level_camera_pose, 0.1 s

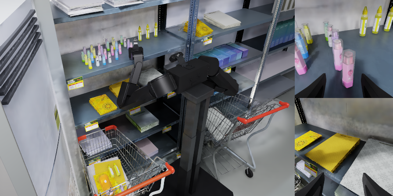R 168 997 1755, -90 19 40, 41 0 91, 55. L -95 769 1750, -18 13 98, 98 0 18, 49. Camera 1214, 0 56 83, 100 0 0
R542749689410519540541500591055 L476692688482513598598500518049

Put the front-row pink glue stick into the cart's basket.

L476694695484514598599500516050
